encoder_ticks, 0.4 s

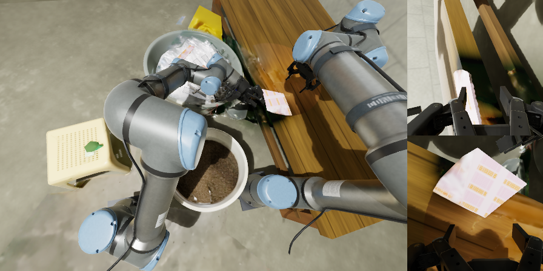R joints -103 -89 -107 -75 90 228, 428 -541 430, 0 0 -100, 88 48 0, 80. L joints -122 -136 -75 -69 25 191, 409 -400 336, -55 -72 -42, 25 33 -91, 50. Camera 71 1 972, 31 -13 -94, -18 -98 8
874,1036,835,1200,3070,4636,80,656,497,1189,1264,2335,4220,50

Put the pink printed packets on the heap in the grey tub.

874,1036,835,1201,3071,4637,80,628,486,1192,1330,2331,4155,50
